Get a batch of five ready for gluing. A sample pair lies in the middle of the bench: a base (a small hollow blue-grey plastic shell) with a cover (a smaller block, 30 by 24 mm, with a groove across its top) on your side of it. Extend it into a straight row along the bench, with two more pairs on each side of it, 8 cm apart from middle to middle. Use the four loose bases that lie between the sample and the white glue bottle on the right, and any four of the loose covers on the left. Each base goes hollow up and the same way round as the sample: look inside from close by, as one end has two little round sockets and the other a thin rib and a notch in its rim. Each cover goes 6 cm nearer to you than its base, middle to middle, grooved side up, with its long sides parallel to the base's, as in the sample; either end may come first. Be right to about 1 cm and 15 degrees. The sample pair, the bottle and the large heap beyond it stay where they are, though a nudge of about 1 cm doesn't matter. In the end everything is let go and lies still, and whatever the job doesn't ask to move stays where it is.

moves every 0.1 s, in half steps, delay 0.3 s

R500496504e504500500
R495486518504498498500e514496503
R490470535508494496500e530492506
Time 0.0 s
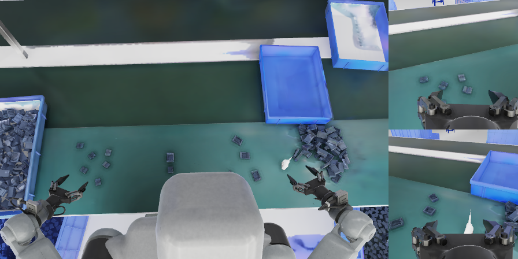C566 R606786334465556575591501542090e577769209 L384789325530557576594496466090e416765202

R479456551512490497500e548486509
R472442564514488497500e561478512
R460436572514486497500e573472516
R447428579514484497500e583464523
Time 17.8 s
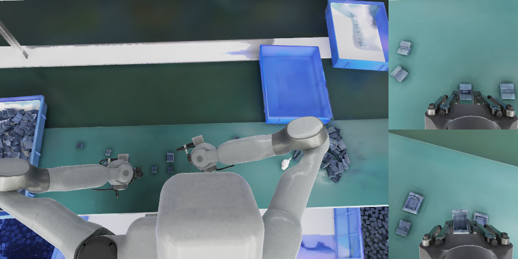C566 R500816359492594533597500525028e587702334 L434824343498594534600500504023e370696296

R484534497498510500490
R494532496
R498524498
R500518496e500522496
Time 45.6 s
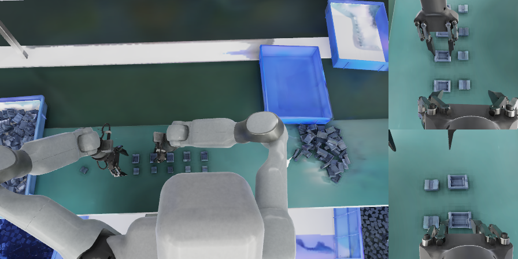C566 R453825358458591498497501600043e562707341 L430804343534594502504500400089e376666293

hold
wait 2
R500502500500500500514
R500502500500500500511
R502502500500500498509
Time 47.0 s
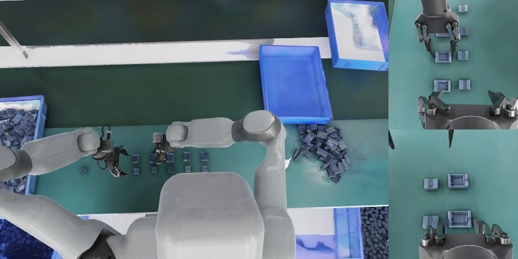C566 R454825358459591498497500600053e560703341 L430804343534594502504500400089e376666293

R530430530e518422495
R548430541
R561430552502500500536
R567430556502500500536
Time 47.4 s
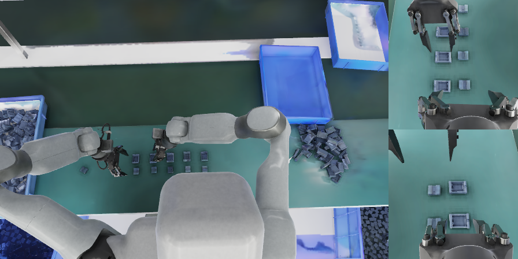C566 R456813360458591497496501600053e564695340 L430804343534594502504500400089e376666293

R565438556502502500525e531430482
R555444551502502500508e519434481
R544462539
R528474530
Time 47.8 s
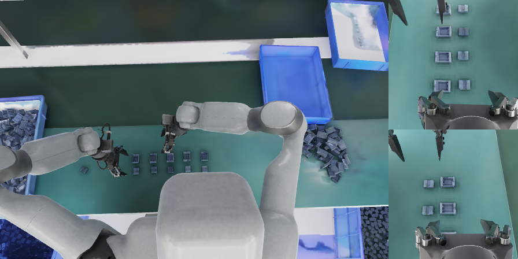C566 R467799368457590497495502600087e570683338 L430804343534594502504500400089e376666293

R515490513
R508496508
R504500502
R504500502
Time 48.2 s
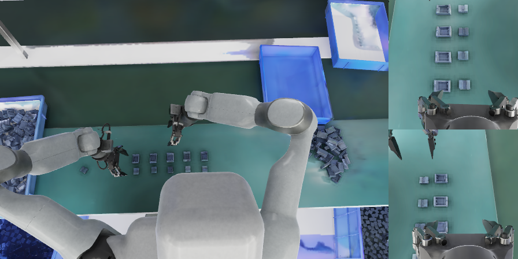C566 R472794374458591498496501600088e572676336 L430804343534594502504500400089e376666293

hold
hold
hold
hold
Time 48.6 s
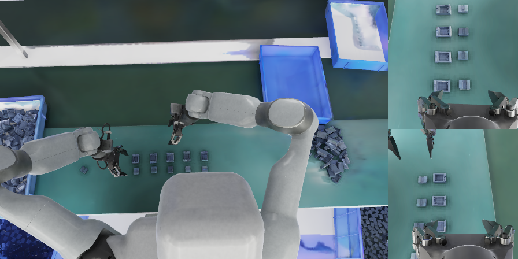C566 R473794374458591498496500600088e573676336 L430804343534594502504500400089e376666293

hold
hold
hold
hold
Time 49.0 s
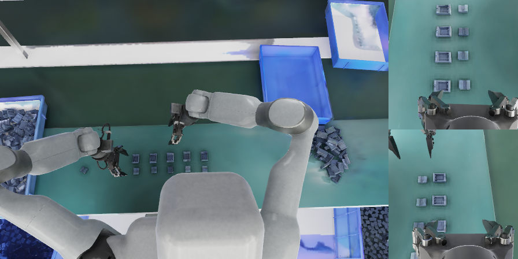C566 R473794374458591498496500600088e573676336 L430804343534594502504500400089e376666293

hold
hold
hold
hold
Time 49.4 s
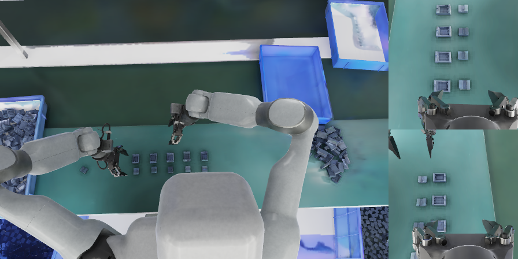C566 R473794374458591498496500600088e573676336 L430804343534594502504500400089e376666293

hold
hold
hold
hold
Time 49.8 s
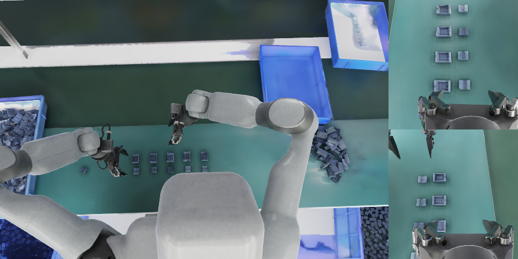C566 R473794374458591498496500600088e573676336 L430804343534594502504500400089e376666293

done
